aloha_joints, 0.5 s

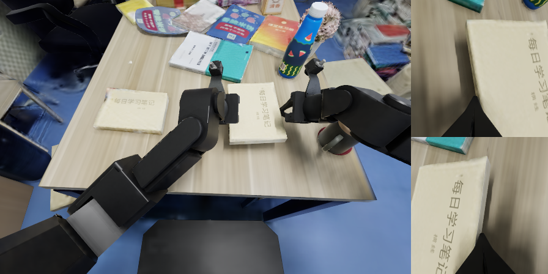R joints -39 51 61 -120 -82 -48 39, 522 -179 65, 50 36 -79, 16 -93 -32, 0. L joints 23 -4 -47 107 20 46 -78, 521 -30 58, 49 -38 -79, -20 -93 32, 0. Torso joints 120. Base. Camera 217 26 457, 49 0 -87, 1 -100 0
[0.402, -0.076, -0.827, 1.868, 0.355, 0.805, -1.358, 0.00, -0.680, 0.884, 1.073, -2.095, -1.437, -0.844, 0.681, 0.00, 0.120, 0.000, 0.000, 0.000]

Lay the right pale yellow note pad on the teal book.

[0.417, -0.060, -0.846, 1.898, 0.354, 0.795, -1.361, 0.00, -0.680, 0.867, 1.071, -2.134, -1.442, -0.817, 0.681, 0.00, 0.120, 0.000, 0.000, 0.000]
